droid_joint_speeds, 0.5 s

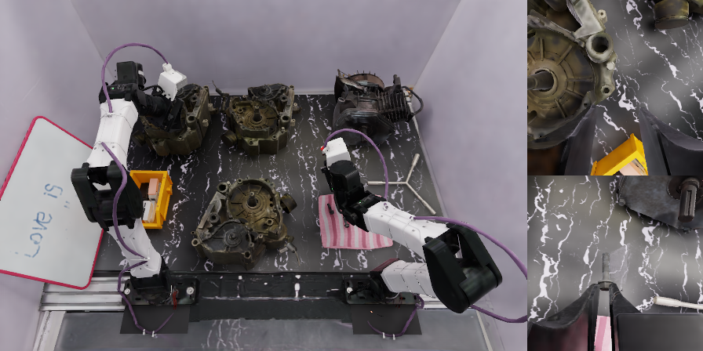R joints 31 71 29 14 28 -7, 333 -207 111, 91 -2 -42, 14 -93 35, 11. L joints 5 108 104 -54 28 37, 453 288 200, 52 -42 -74, -63 -77 0, 40. Camera -183 18 949, 51 0 -86, 0 -100 0

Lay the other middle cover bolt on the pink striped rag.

[0.07, -0.65, -0.11, -0.77, -0.35, 0.30, 1.00, 0.00, 0.00, 0.00, 0.00, 0.00, 0.00, 0.53]
